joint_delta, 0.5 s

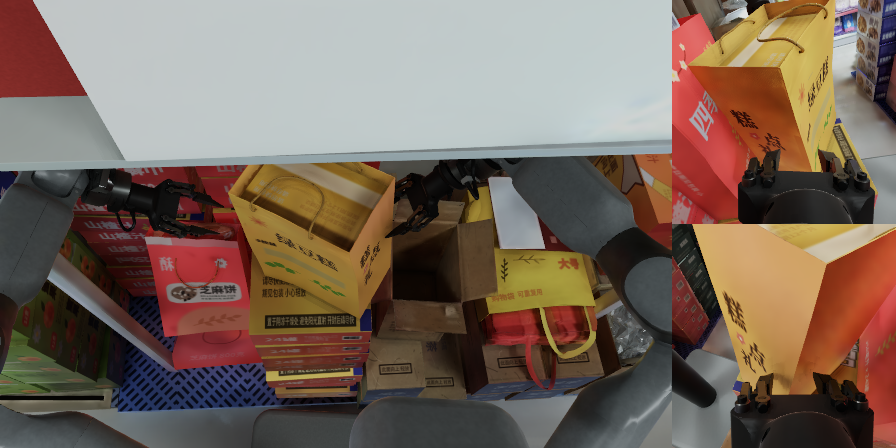R joints 60 61 -105 69 75 4 -75, 523 -37 75, -20 59 -78, 94 35 2, 54. L joints 104 35 -53 -73 -80 -24 76, 498 283 106, 6 -81 -58, -98 6 -18, 52. Camera 33 57 1077, 43 0 -90, 4 -100 2

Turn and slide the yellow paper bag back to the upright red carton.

R487535512450493536494498 L500500500500500500500499
